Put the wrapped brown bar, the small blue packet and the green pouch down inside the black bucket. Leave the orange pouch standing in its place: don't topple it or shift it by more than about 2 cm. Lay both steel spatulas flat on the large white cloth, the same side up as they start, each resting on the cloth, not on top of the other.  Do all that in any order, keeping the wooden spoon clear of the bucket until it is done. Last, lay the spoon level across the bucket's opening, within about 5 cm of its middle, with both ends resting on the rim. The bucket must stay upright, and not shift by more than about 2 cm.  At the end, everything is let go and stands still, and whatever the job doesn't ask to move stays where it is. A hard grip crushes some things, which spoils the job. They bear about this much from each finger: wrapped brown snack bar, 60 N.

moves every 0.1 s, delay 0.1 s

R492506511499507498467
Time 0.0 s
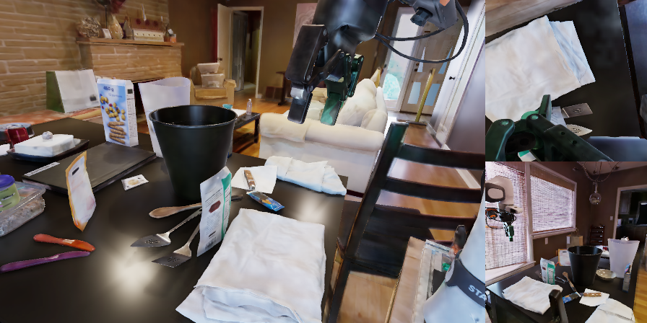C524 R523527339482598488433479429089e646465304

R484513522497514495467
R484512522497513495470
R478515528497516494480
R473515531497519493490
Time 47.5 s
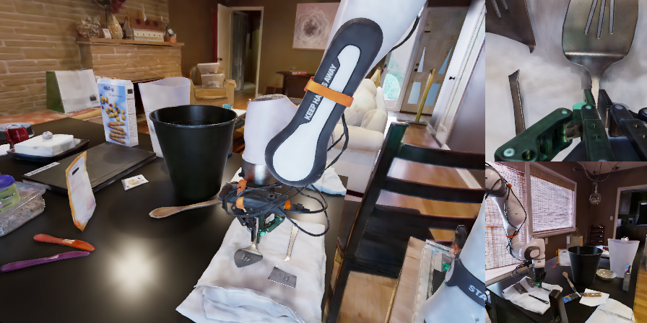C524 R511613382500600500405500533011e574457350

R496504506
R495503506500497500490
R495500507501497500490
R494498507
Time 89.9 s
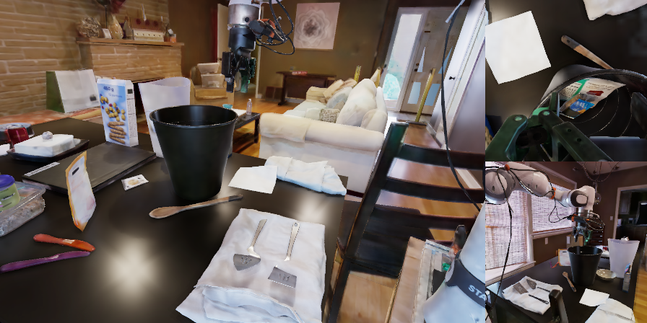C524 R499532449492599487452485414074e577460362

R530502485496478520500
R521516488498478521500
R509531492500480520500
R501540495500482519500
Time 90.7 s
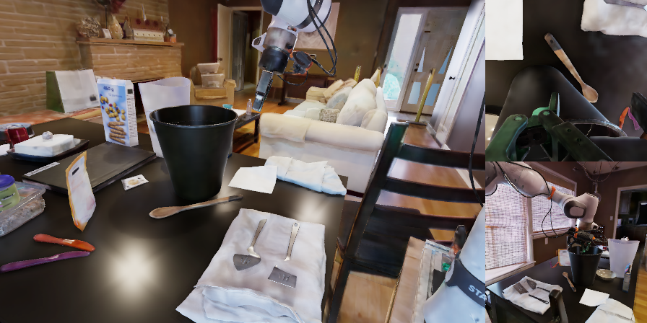C524 R509550442470593478494475403074e587455358

R489541506503487517500
R489543508504487517500
R489543510504488517500
R489544511504488517500
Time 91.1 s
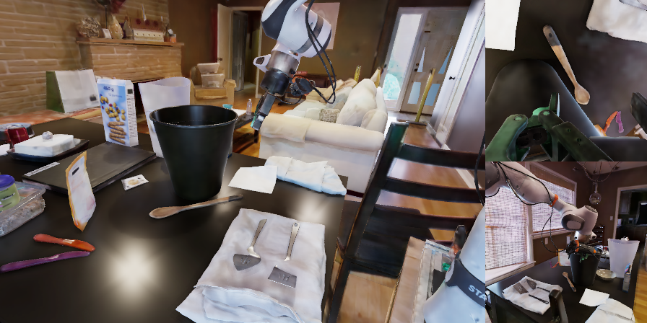C524 R508562441462589476508477403074e586456360

R488544511505488517500
R488543512505489517500
R487543513506489517500
R487543514506489517500
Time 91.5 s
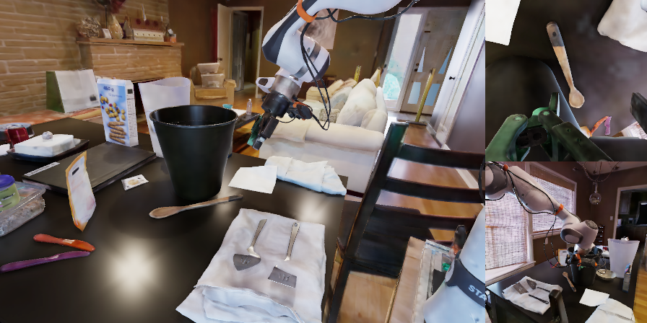C524 R507577440454585473523482404074e583460366

R488540514506490516500
R489529515505493513500
R489524516505495512500
R488519516505496512500
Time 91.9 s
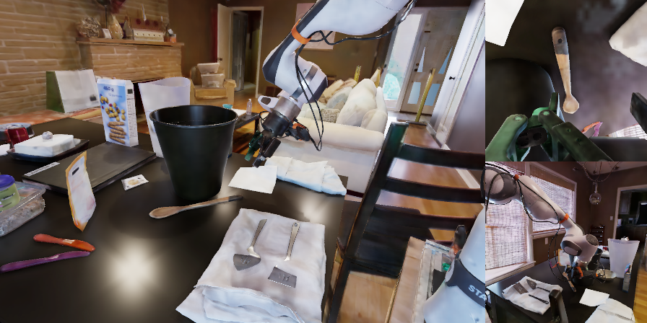C524 R507588439449581471534488407074e581464372

R488516516505496511500
R489515516505497510500
R489513517504498509500
R489510517504498509500
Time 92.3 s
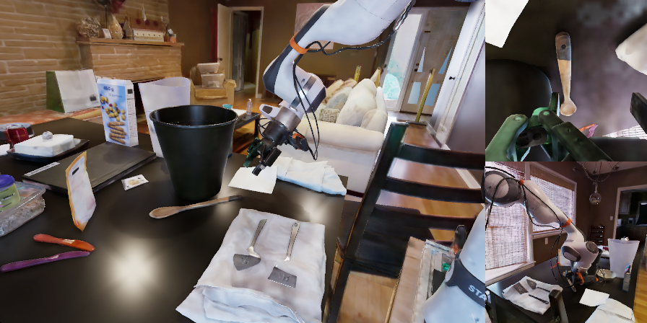C524 R506594439446579470539492408074e580466375

R489508517503499509500
R489507518503499508500
R489507519503499508500
R488507519504499508500
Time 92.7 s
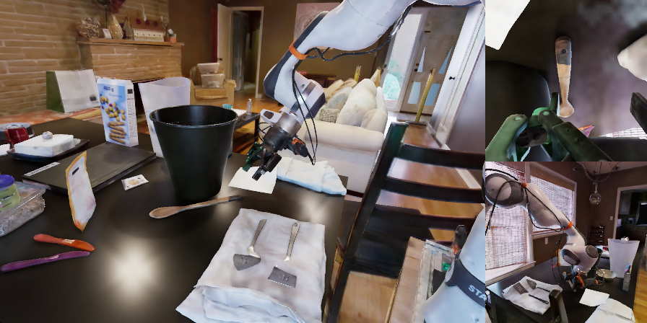C524 R506597438444577470542494409074e580468377

R488504520503500507500
R488501520503501507500
R489499520503502506500
R489498520502502506500
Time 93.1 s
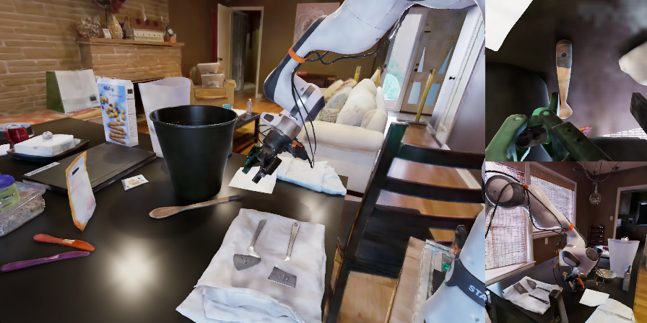C524 R506599439443576470543496410074e579469378

R489498519502502505500
R490498519502502505500
R491499517502501505500
R494500512501500503500
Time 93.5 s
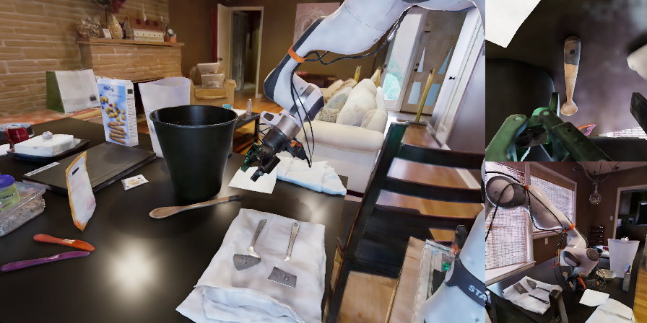C524 R504598442440575472542499409074e579470379

R497501506
R498500501
R499499498
R500498496
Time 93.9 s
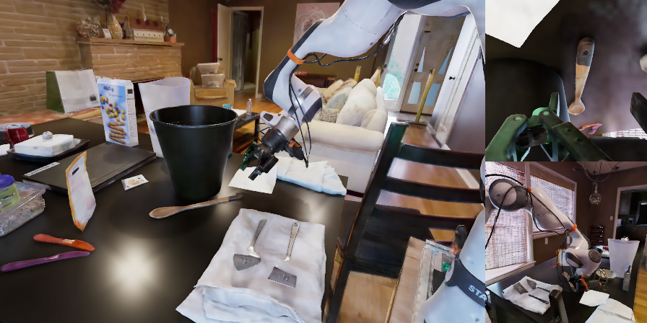C524 R503599444439575472542500409074e579471381

R501497497
R501497497
R501497497
R501497497
R502498498
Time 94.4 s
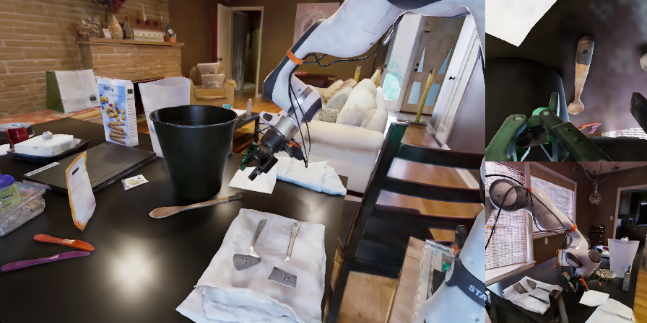C524 R503599444439574472542500409074e579471381

R502498499
R502498499
R502498499
R493509496500501500462
R484521492500500500462
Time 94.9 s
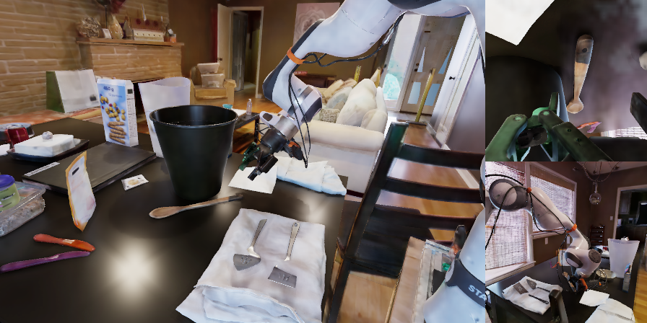C524 R502598444439574471542500409071e578471381

R478528489500500500465
R473537488501500499475
R472541491502501498485
R475537496502501498500
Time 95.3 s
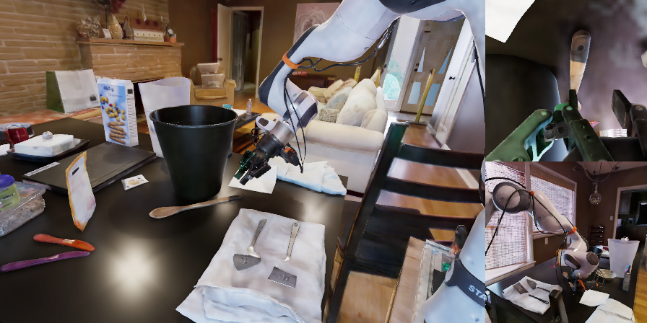C524 R497604439439573470542498409035e576474382

R477533499
R481528503503501499500
R483525504503501499500
R485523504503501499500
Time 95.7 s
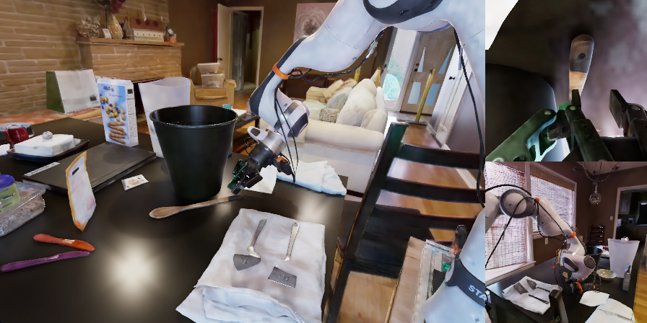C524 R492610437439573469543497410035e573477384

R487520504503501499500
R488519504503501499500
R488518503503501499500
R488518503503501499500
